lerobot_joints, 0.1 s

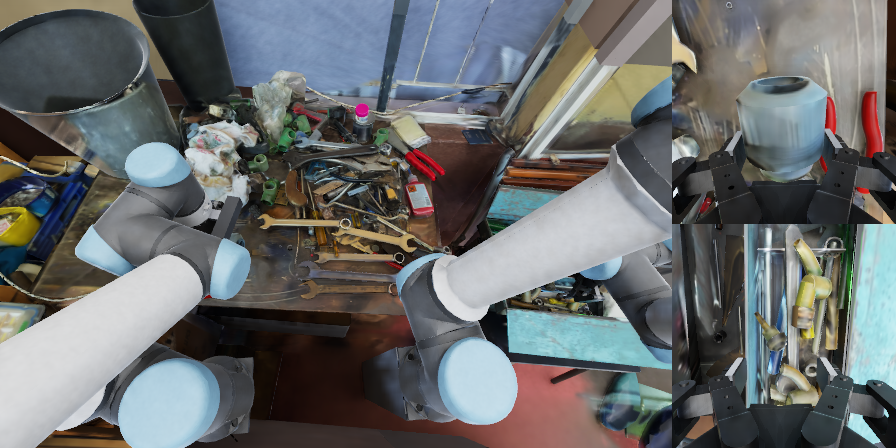R joints -261 -70 131 -150 -90 17, 202 -640 -22, 0 0 -100, -99 13 0, 60. L joints -203 -107 145 -128 -90 80, 313 242 83, 0 0 -100, -97 23 0, 60. Camera 18 1 706, 47 -5 -88, -7 -100 3
{"right_j1.pos": -260.6, "right_j2.pos": -70.3, "right_j3.pos": 130.6, "right_j4.pos": -150.5, "right_j5.pos": -90.2, "right_j6.pos": 17.1, "right_grip.pos": 70, "left_j1.pos": -203.1, "left_j2.pos": -106.9, "left_j3.pos": 145.3, "left_j4.pos": -128.2, "left_j5.pos": -90.0, "left_j6.pos": 80.0, "left_grip.pos": 71}

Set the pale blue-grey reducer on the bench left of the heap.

{"right_j1.pos": -260.6, "right_j2.pos": -70.3, "right_j3.pos": 130.6, "right_j4.pos": -150.5, "right_j5.pos": -90.2, "right_j6.pos": 17.1, "right_grip.pos": 70, "left_j1.pos": -203.1, "left_j2.pos": -102.9, "left_j3.pos": 147.4, "left_j4.pos": -134.2, "left_j5.pos": -90.0, "left_j6.pos": 80.1, "left_grip.pos": 24}
